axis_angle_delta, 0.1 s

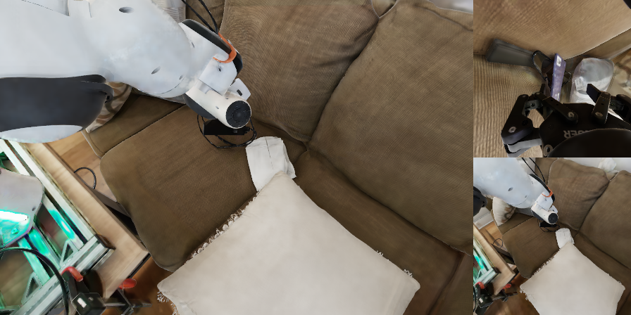R 605 -1 105, 35 74 -57, -71 61 36, 88. Camera 231 -527 741, 31 39 -86, 64 -76 -11

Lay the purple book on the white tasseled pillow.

position: 0.5 -0.2 -0.2; rotation: -0.10 -0.94 -0.32 1.3
